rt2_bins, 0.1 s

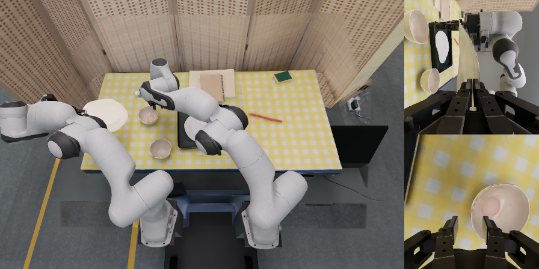R 573 297 107, -8 19 -98, -36 91 21, 34. L 417 614 281, 11 -98 -14, 2 -14 99, 3. Camera -198 3 1233, 46 3 -89, 2 -100 -2

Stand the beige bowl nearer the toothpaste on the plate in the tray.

0 128 129 122 128 128 128 154 128 128 128 128 128 128 255
